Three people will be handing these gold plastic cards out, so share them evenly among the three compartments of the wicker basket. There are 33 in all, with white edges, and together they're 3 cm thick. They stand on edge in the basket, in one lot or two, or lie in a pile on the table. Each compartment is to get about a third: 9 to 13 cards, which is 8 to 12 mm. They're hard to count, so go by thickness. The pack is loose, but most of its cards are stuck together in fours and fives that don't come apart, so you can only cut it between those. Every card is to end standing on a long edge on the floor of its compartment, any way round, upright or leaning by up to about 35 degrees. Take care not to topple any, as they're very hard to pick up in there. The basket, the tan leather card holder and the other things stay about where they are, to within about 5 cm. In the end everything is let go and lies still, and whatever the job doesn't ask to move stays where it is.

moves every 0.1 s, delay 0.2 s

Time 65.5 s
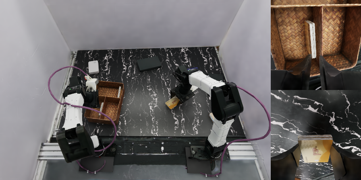C559 R556731368498600505559505420054 L441711354531587539595474483015

R482476490498478507490 L551489499491501478500
R483478490498479507490 L550492502491500478500
R481478492499479507490 L551489506494499478500
R481479493500480507490 L550489509495500479500
R479481494501480507490 L550489513497500479527
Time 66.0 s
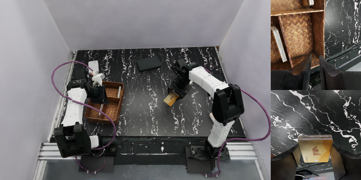C559 R550720368491599508576512436054 L458706354552580529585451483015

R478482494501479506490 L551490514497500479527
R479484495500480506490 L549492514497500480520
R477485497501480506490 L551494514497500479500
R476490498500480506490 L551496513496500478500
R477495498499481505490 L549499510496500479500
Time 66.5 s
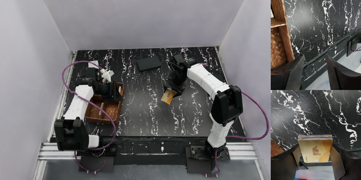C559 R542710369483598512587520455054 L475702358569568524572433484042

R482501497497485504490 L550500509495501478500
R490505496496490503490 L551499510495501478500
R495508496496494502490 L550498510496501478500
R497508497496496502490 L551497509496501478500
R497508498496497502490 L551496508497501478500
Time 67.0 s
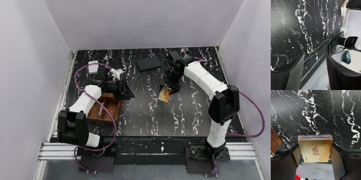C559 R537707369479597512592524468054 L494703361584550518553416489042

R496508497496497502490 L549495508498501478500
R497507498496498502490 L550496507499501480500
R498505499497498501490 L550496505499501481500
R499502499 L550495503500501483500
L535494501501500487500
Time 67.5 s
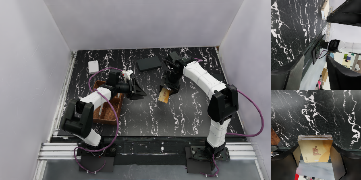C559 R536710368477597508592524470054 L512705364593533514534406494042

R501498501 L524494500502499491500
R501498501 L516495499503498494500
R501498501 L517499497503498496500
R501498501 L518505494502498498500
R501498501 L519509494501497499500
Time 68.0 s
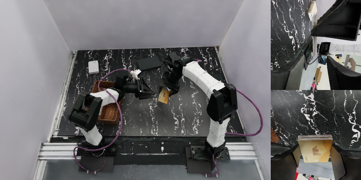C559 R536710368477597507592524470054 L520703364596524512525404493042

L517509496501496500500
L516509497501495500500
L511508498501495500500
L509507499501495500500
L509507499501496500500
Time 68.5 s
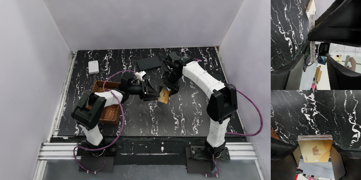C559 R536709368477597507592524470054 L526704361596524511525403493042

L509508498501496500500
L511508497501497500500
L511507497502496500500
L508505499502496499500
L506504500502496499500
